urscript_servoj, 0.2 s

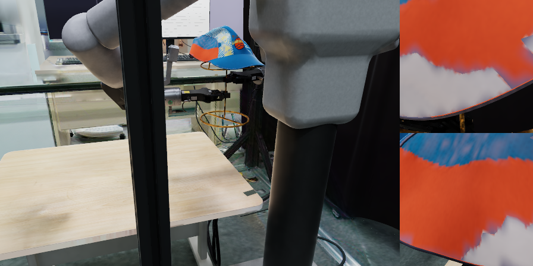R joints 50 35 -84 -75 62 -26 66, 306 70 315, -36 93 0, 93 36 -1, 4. L joints -38 52 81 -75 -66 -40 -72, 303 78 271, -16 -99 1, -99 16 -1, 31. Camera -570 431 513, 89 -28 -37, -30 -96 1
servoj([0.8675, 0.6043, -1.4727, -1.3035, 1.0840, -0.4454, 1.1448]) # right
rq_move(241) # right
servoj([-0.6655, 0.9148, 1.4138, -1.3051, -1.1550, -0.6935, -1.2637]) # left
rq_move(141) # left

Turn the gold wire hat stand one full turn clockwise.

servoj([0.8439, 0.6538, -1.4592, -1.3543, 1.0722, -0.4556, 1.0194]) # right
rq_move(255) # right
servoj([-0.6354, 0.9507, 1.4031, -1.2981, -1.1914, -0.7212, -1.1963]) # left
rq_move(95) # left
